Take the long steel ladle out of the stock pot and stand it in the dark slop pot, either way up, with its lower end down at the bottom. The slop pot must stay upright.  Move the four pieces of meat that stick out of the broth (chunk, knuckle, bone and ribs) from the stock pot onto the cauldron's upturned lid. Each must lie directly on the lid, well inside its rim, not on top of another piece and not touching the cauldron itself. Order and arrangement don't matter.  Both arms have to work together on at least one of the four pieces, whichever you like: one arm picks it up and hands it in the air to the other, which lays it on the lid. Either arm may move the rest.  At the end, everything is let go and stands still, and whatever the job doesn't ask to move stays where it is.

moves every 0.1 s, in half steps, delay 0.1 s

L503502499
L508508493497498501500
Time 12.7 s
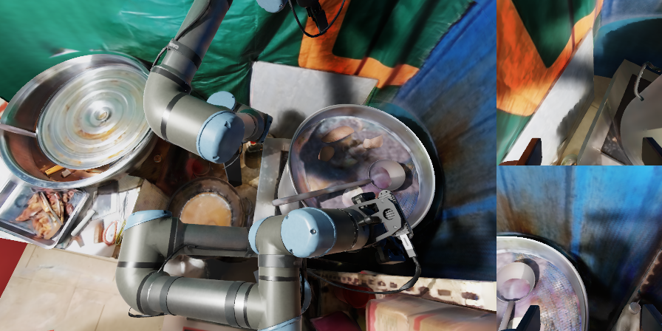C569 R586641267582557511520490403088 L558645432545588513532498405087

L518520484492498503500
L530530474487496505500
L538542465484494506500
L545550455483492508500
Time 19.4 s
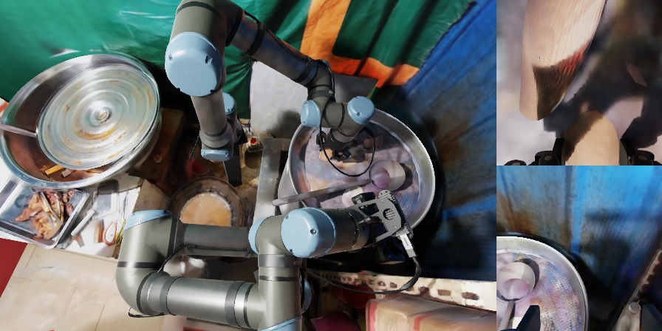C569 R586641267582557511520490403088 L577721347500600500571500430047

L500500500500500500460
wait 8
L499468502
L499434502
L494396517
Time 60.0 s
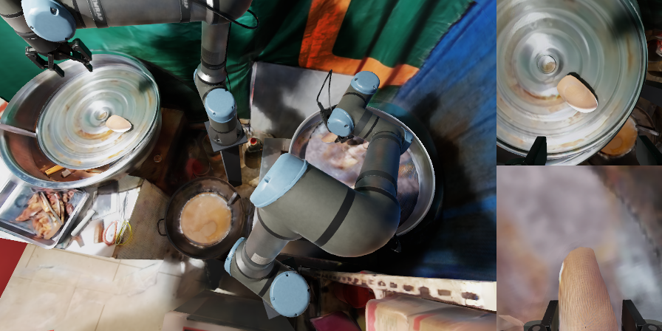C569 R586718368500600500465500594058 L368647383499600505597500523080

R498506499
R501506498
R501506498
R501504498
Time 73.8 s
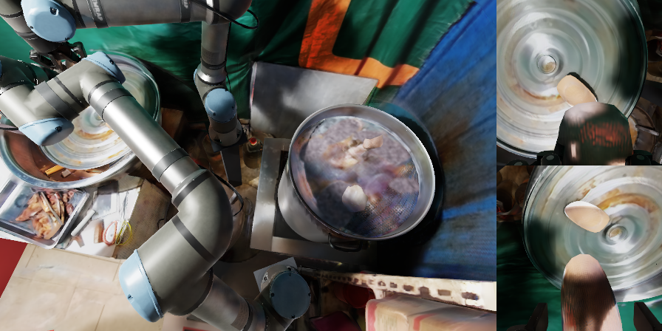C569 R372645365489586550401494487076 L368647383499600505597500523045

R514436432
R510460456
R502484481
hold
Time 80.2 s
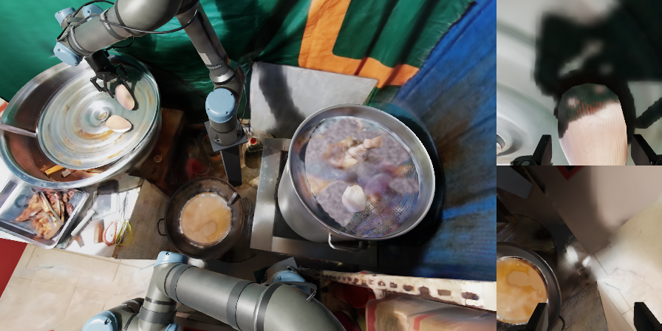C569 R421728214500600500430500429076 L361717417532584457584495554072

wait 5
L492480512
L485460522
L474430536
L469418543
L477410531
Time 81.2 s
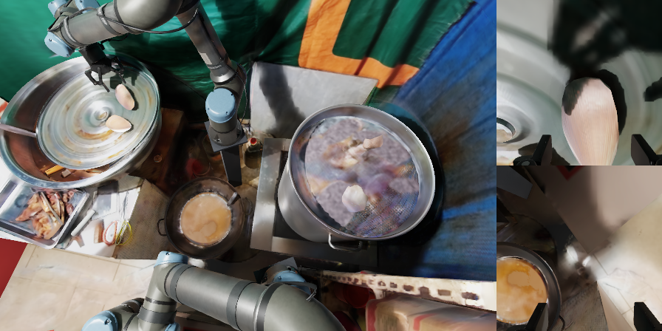C569 R421728214500600500430500429076 L358709422532584456584496554072

L491412514
L502398501
L500380500
L500418500
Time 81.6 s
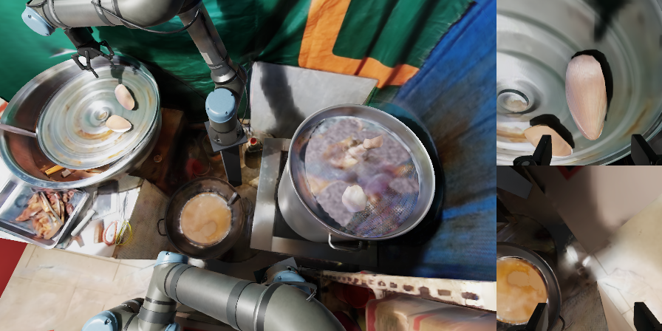C569 R421728214500600500430500429076 L356691425533584456584495554072

L500466500
hold
hold
L518476491498492504477
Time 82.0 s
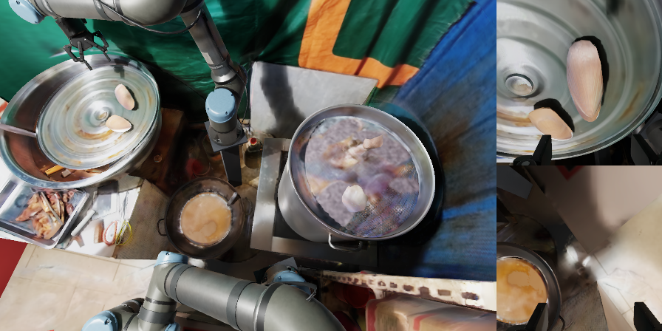C569 R421728214500600500430500429076 L356684425532584456584496554072

L535452481497486505477
L563432463498474510478
L579430453496466514493
L591428447495460515500
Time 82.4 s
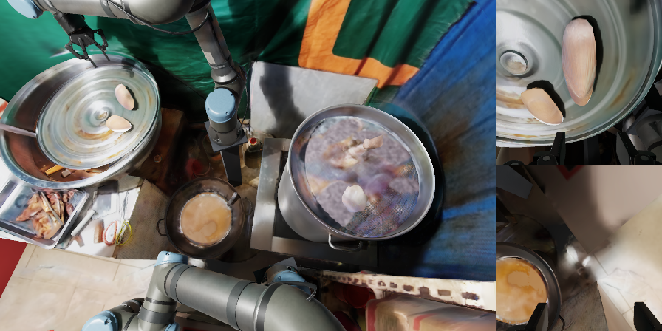C569 R421728214500600500430500429076 L363675420533585459578500563049

L591426447493460515500
L590428449494460513500
L591428447493460515500
L591428447491460514500
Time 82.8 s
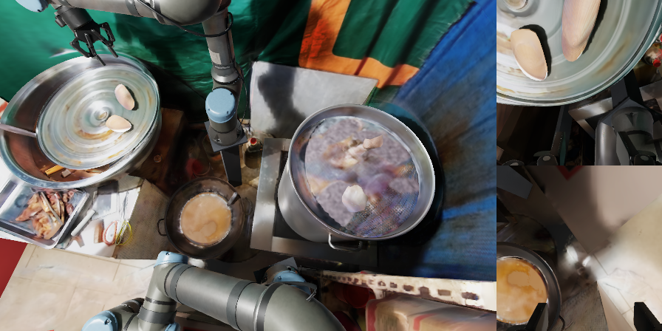C569 R421728214500600500430500429076 L380662411535586464559509580049

L591428447491460514500
L590428449490460511500
L590428449490460513500
L591428447488460512500
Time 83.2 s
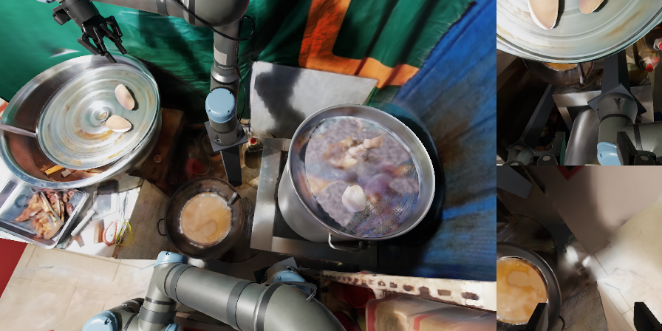C569 R421728214500600500430500429076 L396649401537587469536518592049

L591426447488460512500
L591428447487460509500
L589426447487460509500
L589428447486460507500
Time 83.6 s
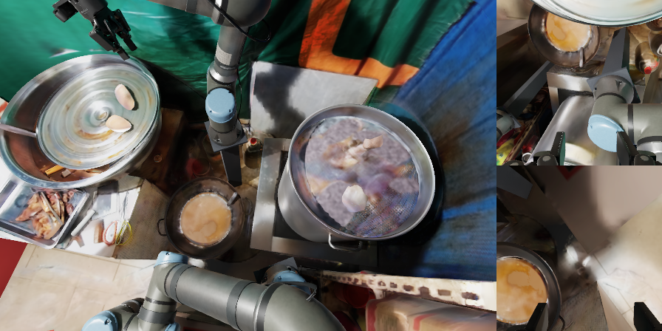C569 R421728214500600500430500429076 L413636392539588471510527596049

L591426447486460507500
L591428447486460507500
L591426447486460507500
L591428447484460506500
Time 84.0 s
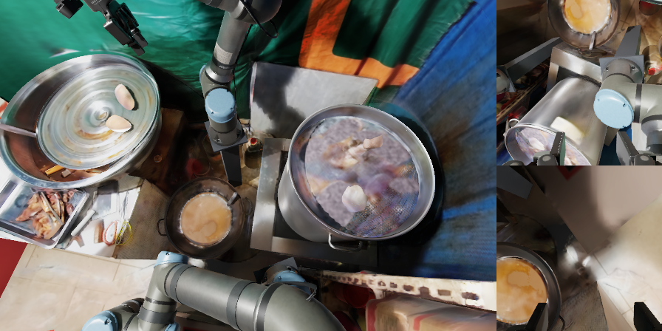C569 R421728214500600500430500429076 L430622382542587474484535592049

L590428449483460503500
L591428447483458503500
L588426448484458501500
L591428447484458501500
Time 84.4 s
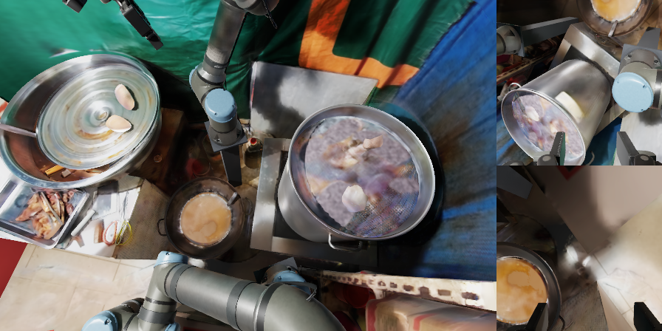C569 R421728214500600500430500429076 L446609372546586477460544581049

L590428449485460500500
L592428450485460500500
L589428451486460498500
L590428449484460497500
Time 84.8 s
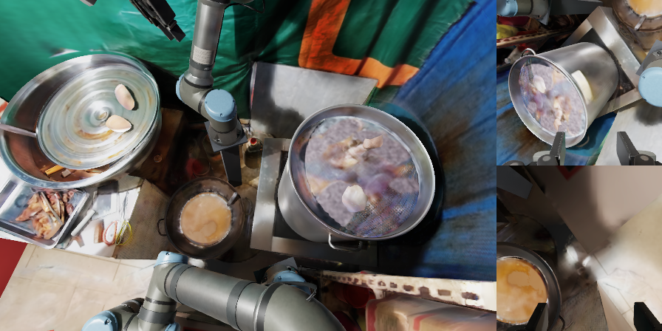C569 R421728214500600500430500429076 L463596363552583481441551563049

L590428449485460495500
L589428451485460495500
L588430453485458495500
L589430451485458495500
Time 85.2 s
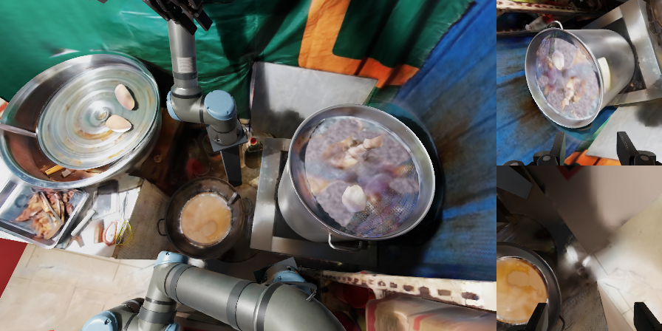C569 R421728214500600500430500429076 L479583354558581488429557541049

L590430449487458494500
L588428448488460492500
L588430448489460490500
L587430450487460490500
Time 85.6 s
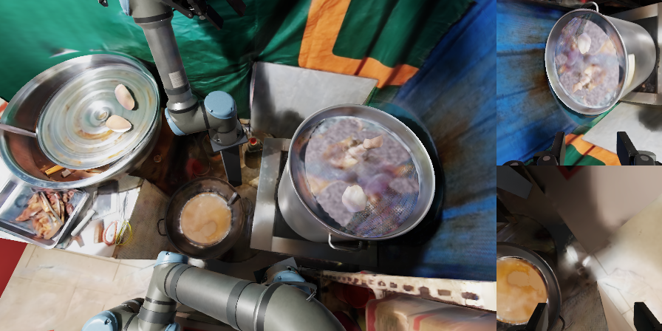C569 R421728214500600500430500429076 L495570344563577497424563516049

L589430451489458490500
L587430450489458490500
L589430451489458490500
L556456469492474494500
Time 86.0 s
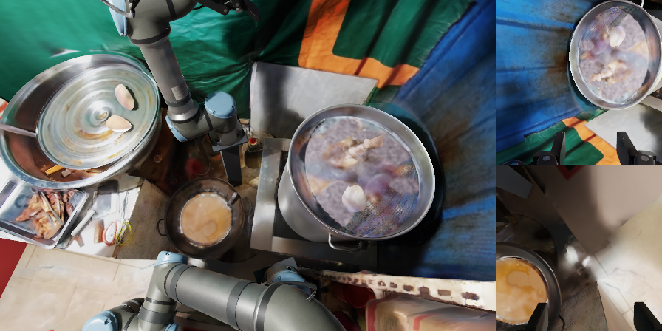C569 R421728214500600500430500429076 L511557335567574509427568491049

L524482487497490496500
hold
hold
hold
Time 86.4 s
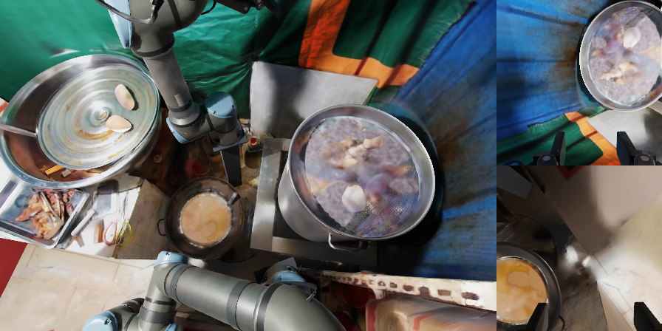C569 R421728214500600500430500429076 L516553332568572512430569484049

hold
L507502494500498500500
L524514476500494500500
L552532449499488502500
L584554424501484503500
L613576409501478503500
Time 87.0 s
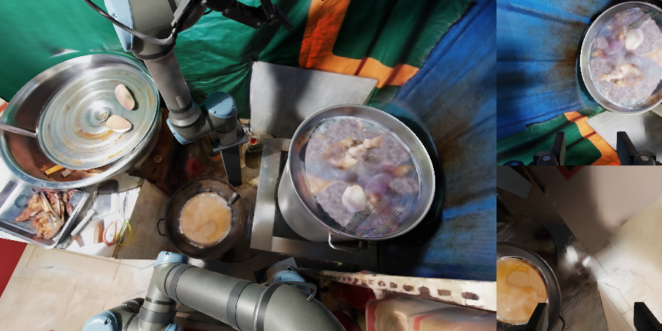C569 R421728214500600500430500429076 L522557327567573515430569480049

L640600402502474501500
L666628405500470500500
L688654418499466502500
L702682440501464503500
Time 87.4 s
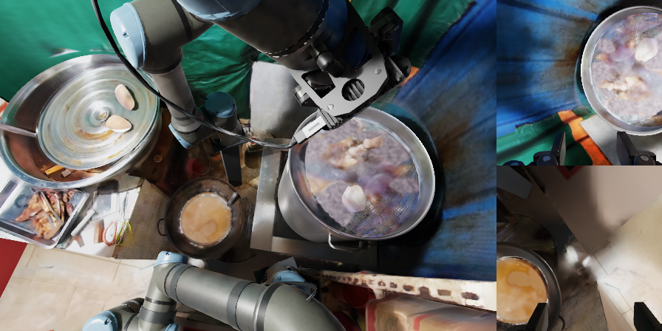C569 R421728214500600500430500429076 L549576309563573526434568469049

L708706467501462503500
L705730496501460503500
L696744530499458502500
L619658529501474503500
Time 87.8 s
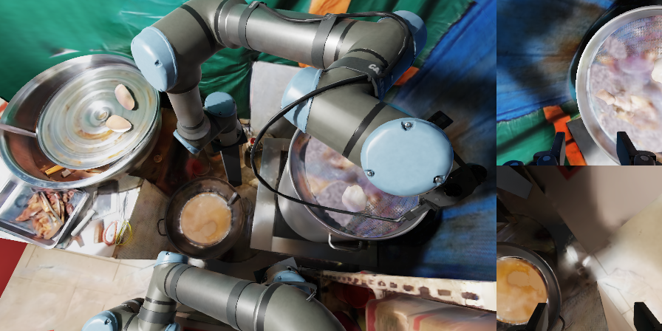C569 R421728214500600500430500429076 L586614304554574541443568453049

L606662547501476503500
L607686570502472501500
L628754608499462502500
L596736620500464500500
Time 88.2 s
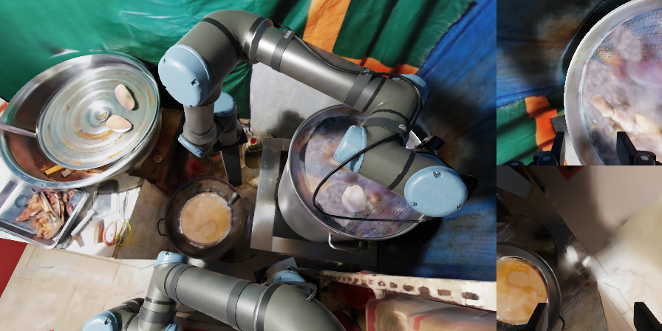C569 R421728214500600500430500429076 L609649315544574551452567444049

L570718623499466502500
L545694620501470503500
L525664611501474503500
L508634592502480501500
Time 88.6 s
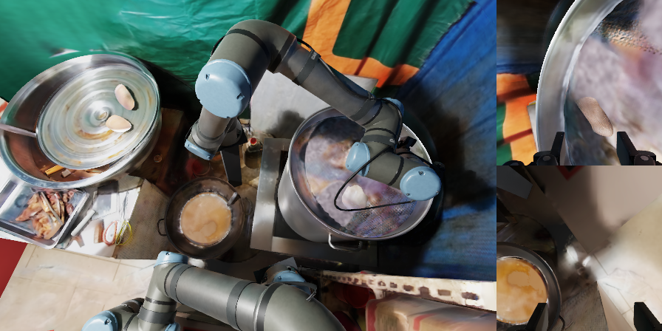C569 R421728214500600500430500429076 L621688337532574558464567435049

L501598569500484500500
L498560543500492500500
L500526520
L498510504
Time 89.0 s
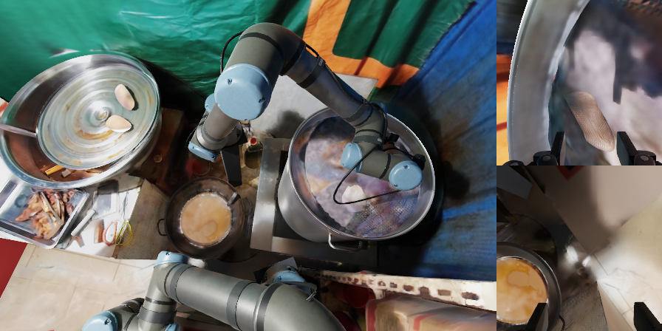C569 R421728214500600500430500429076 L622704349527574561470567432049

hold
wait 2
L502522501
L505556504
L506570507
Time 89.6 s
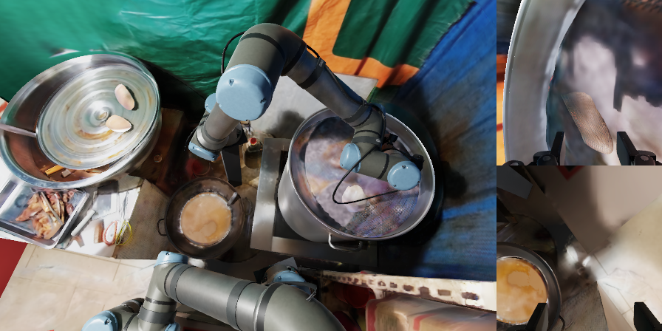C569 R421728214500600500430500429076 L622707349527574561470567432049

L502546505
L501514503
hold
hold
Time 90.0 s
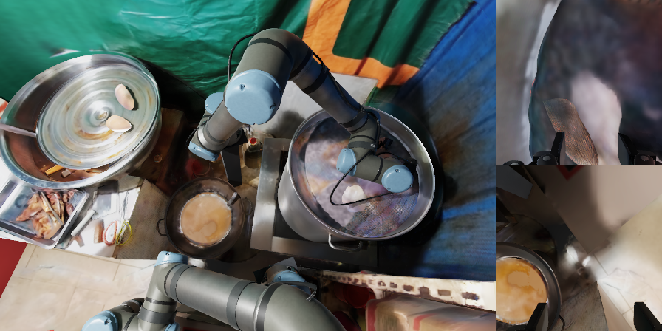C569 R421728214500600500430500429076 L623714350527574561470567432049

hold
L500502500
L500504500
L500504500
L500506500
L498506499
L498506499
L500504500
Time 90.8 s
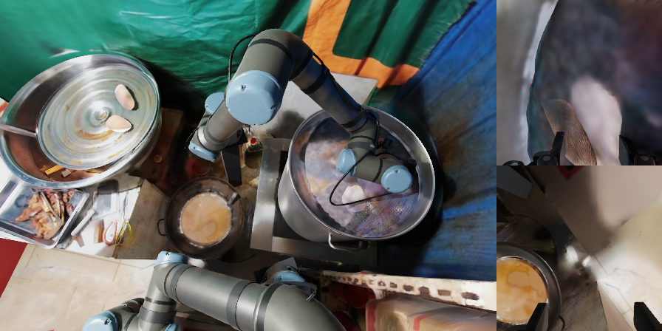C569 R421728214500600500430500429076 L623715350527574561470567432049

L500504500
L500506500
L500506500
L500506500
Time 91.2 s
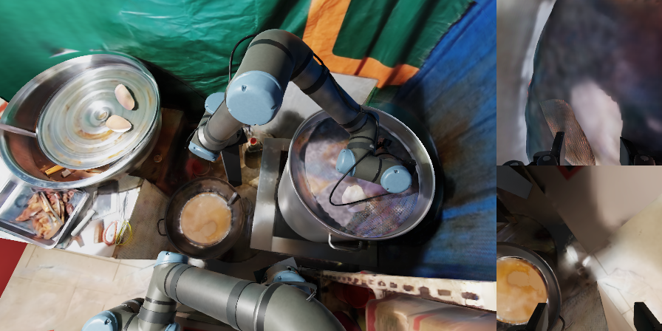C569 R421728214500600500430500429076 L623715350527574561470567432049

L500504500
L500504500
L500500500
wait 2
L500498500
hold
L500498509
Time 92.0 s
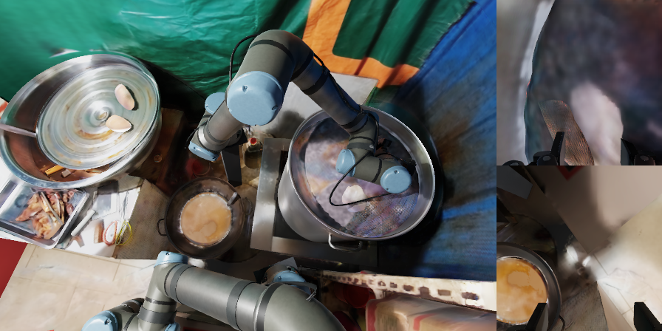C569 R421728214500600500430500429076 L623716350527574561470567432049

L498496519
L490496526
L483496527
L483498527
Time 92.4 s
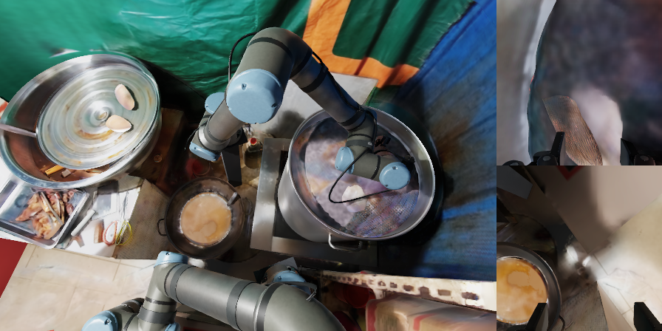C569 R421728214500600500430500429076 L622716353527574561470567432049

L485498528
L485498528
L486498526
L492498518
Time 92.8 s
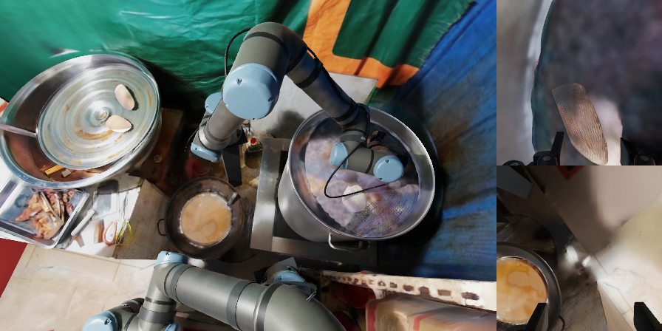C569 R421728214500600500430500429076 L619716358527574561470567432049

L494496517
L493496519
L493496521
L495498520
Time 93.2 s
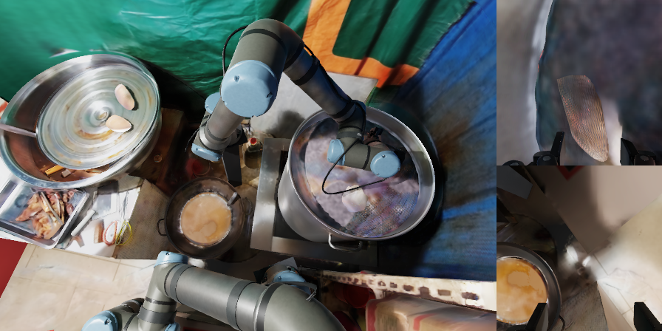C569 R421728214500600500430500429076 L617716362527574561470567432049

L496498518
L497498516
L496496514
L498496510
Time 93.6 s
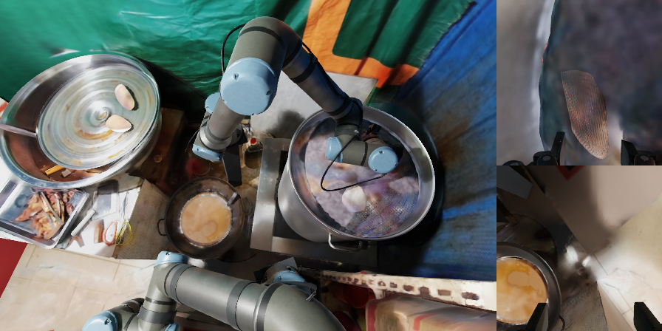C569 R421728214500600500430500429076 L616716365527574561470567432049

L498498508
L500498509
L499498511
L499498511
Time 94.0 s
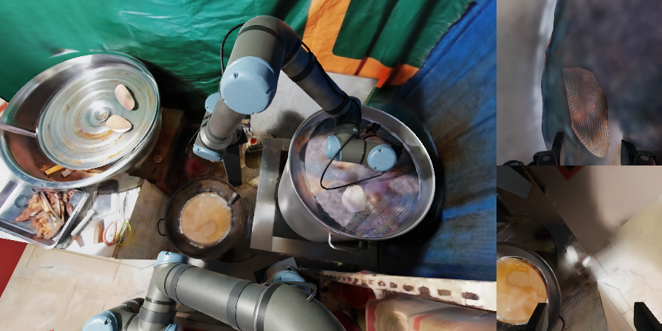C569 R421728214500600500430500429076 L616716367527574561470567432049

L498498508
L498498508
L498496508
L499496506
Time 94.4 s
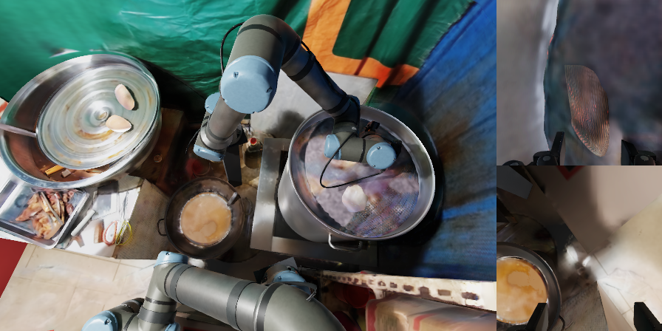C569 R421728214500600500430500429076 L616716368527574561470567432049

L499496506
L500498504
L499498506
L499498506
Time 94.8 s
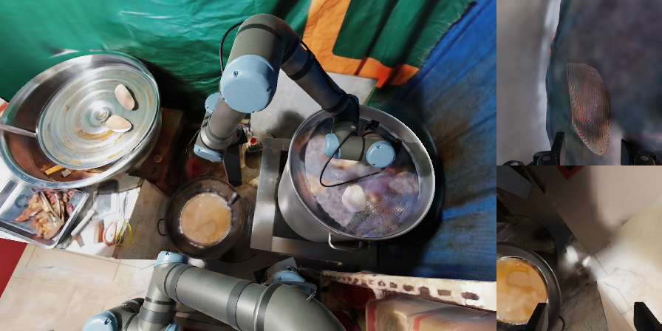C569 R421728214500600500430500429076 L616716369527574561470567432049

L499498506
L500498504
L499496506
L499496506
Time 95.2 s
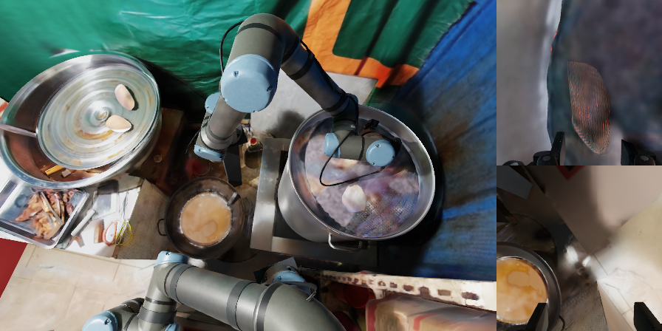C569 R421728214500600500430500429076 L615716370527574561470567432049

L499496506
L500498504
L498498504
hold
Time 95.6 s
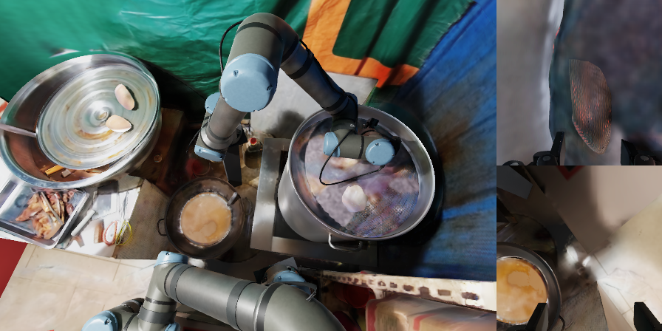C569 R421728214500600500430500429076 L615716371527574561470567432049

hold
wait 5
L504500506500504500500
L507500514500510500500
L509500518500510500500
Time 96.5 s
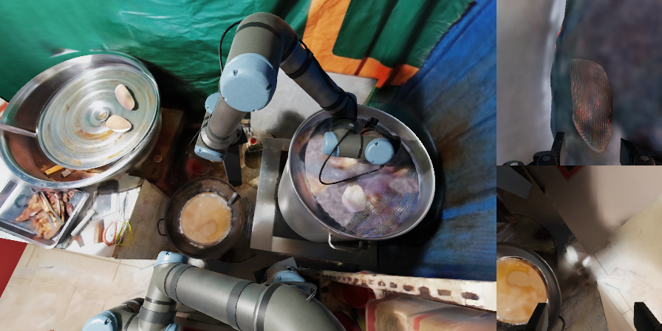C569 R421728214500600500430500429076 L616715372528574561469567432049

L509500518
L506500511
L503496508508500497500
L504490506517500492500
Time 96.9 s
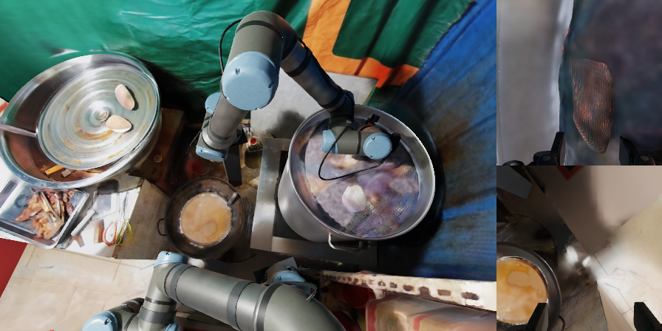C569 R421728214500600500430500429076 L617715375530574560467567434049

L505482509523500489500
L506482511522498490500
L503486508519498491491
L503494504519500491491
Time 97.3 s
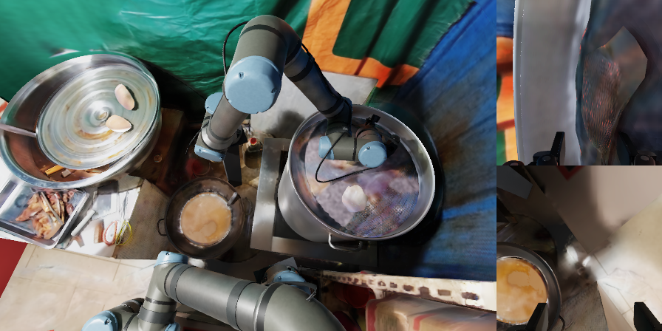C569 R421728214500600500430500429076 L618712376534564569472577443049

L503498504512502493491
L502502505505500498500
L504502506
L504502506
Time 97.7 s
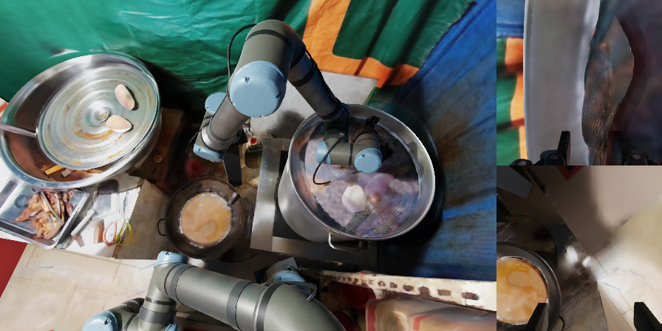C569 R421728214500600500430500429076 L618711377536558573475582448040

L504500506
L504502506
L502502505
L503504504
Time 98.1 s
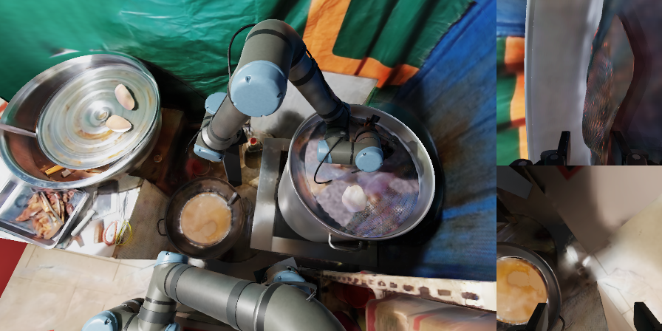C569 R421728214500600500430500429076 L619711378536558573475582448040

L503504504
L502506505
L504504506
L502506505
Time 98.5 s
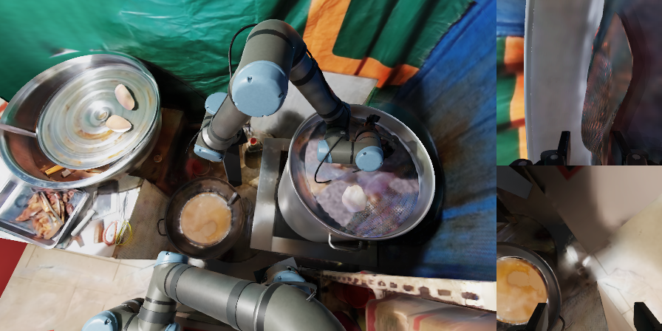C569 R421728214500600500430500429076 L619711379536558573475582448040

L503506504
L501504503
hold
L502502501502500501460
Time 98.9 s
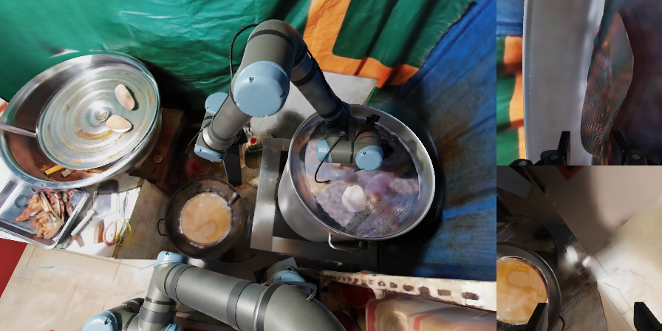C569 R421728214500600500430500429076 L619712379536558573475582448040

L502502501502500501460
L502502501500500500461
L501498503500500500475
L501498503500500500476
